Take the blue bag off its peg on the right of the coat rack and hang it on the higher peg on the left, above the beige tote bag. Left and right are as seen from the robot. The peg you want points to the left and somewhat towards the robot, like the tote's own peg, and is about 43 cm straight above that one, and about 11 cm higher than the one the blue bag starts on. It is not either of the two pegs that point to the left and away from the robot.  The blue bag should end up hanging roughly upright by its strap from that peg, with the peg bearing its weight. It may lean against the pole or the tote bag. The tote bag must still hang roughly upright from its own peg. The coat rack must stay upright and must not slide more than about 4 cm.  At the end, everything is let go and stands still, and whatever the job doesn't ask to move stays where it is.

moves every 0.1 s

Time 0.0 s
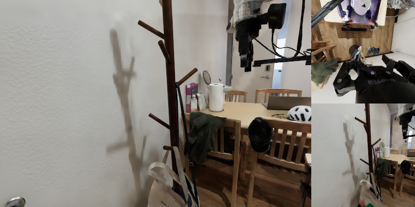C514 R584509379492597477439477424087e666441301

R493502504503502502500
R486505507507503503500
R473509513512506506490
R464512515516508508490
R460514516519510510487
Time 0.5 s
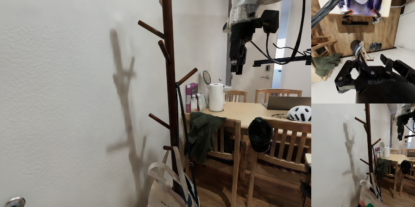C514 R576512383485598489436482425077e665441300

R460514516520510511494
R461513516521511511489
R463512517521511511494
R464512519521511510489
R465513520522511510494
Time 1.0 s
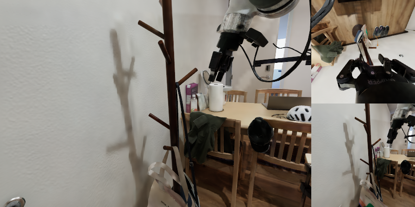C514 R558517390471594516430490430063e664441297

R465513522522511510488
R466513522520510509493
R476511517515508506494
R479510517513507505494
R481507517512507505493
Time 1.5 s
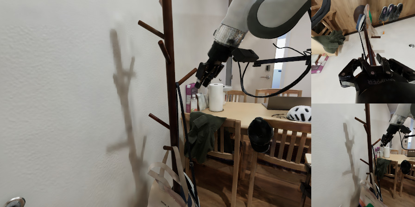C514 R547521395464585538424497436049e658440296

R481506516511506505495
R483506513509505505500
R486505511507504504500
R489504510506503503500
R491503509506503503500
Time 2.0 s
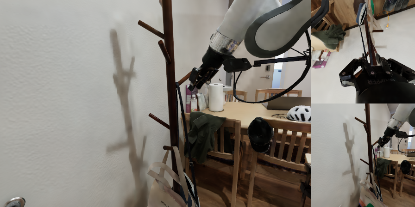C514 R541523398462579548421499439047e651439296

R491502509506503503500
R491503508505503503500
R491503508505503502500
R492502507504502502500
R494501506503501502500
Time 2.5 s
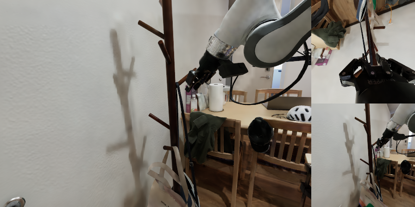C514 R539524400462576553419500441047e647439296

R496500505
R497499504
R498499504
R498499503
R498500503
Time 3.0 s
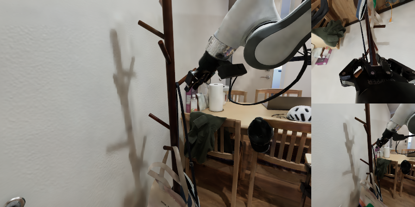C514 R538524400461575554419500441047e646439296

R499500502
hold
hold
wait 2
R495505502
R491510505
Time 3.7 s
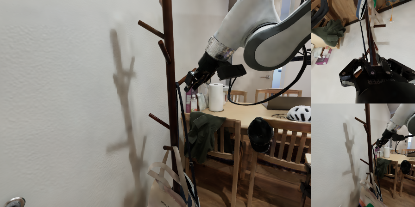C514 R538524401461574554419500442047e644439297

R486517508
R482522511
R481523513
R481522514
R484519514
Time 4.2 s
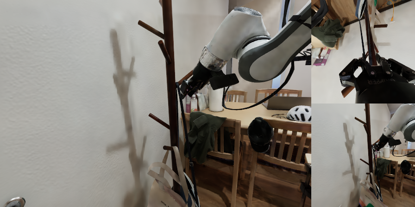C514 R533532403461574555419500442047e637439302

R486516514
R489512512
R490509511
R492506509
R493505507
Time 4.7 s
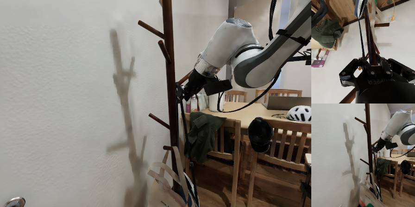C514 R530537407461574554419500442047e631439310

R495504506
R496503505
R497502504500500499460
R498500503500500499460
R498499502500500499460
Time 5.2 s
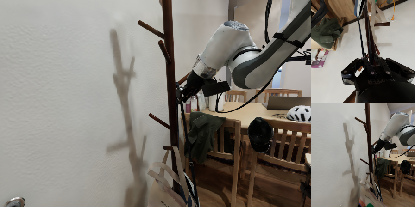C514 R529538408460574554419499441029e630440312

R499499501501500499465
R500500501501500499475
R501500502500501499484
R502500502500501499486
R502500502500501499486
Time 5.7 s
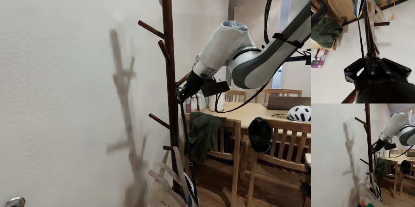C514 R528538408460574554419499441013e630440312

R502500502500501499486
R502500502
R502500502
R502500502
R502500502
R502493502
R502486502
R503479501
R504473501
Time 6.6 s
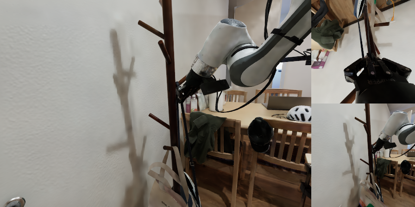C514 R528538408462576553418499443013e631439312

R504475501
R503478500504498501490
R501482498504498501490
R501485498504498501490
R501486497503498501490
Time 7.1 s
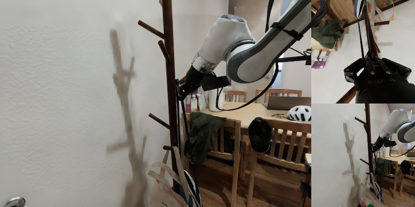C514 R529535409462576553418499443013e633439311

R501486497503498500490
R501488497503499500490
R502492497
R503497498
R502500499
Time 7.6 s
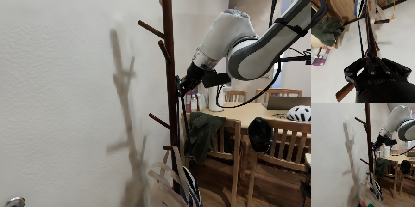C514 R529531408462575554419501442013e634439308

R501502500
R499502500
R498501501
R498501501
R498500501
R498500501
R498501501
R498501501
R498501501
R505490499
R512480496
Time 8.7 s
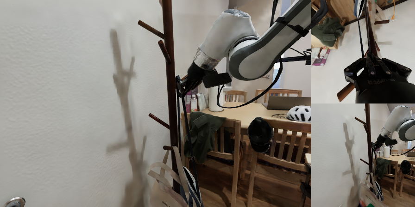C514 R530530409461575554418500442013e635439307

R522472496
R531469494501501499490
R540469495501502499490
R545471495501503499490
R548472496500504499490
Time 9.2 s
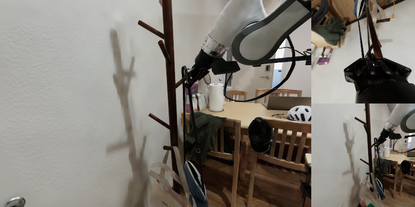C514 R539520410462575554417499444013e643439300

R548472496499504499490
R548469494499504499490
R547466492499503499490
R543461487
R540458483
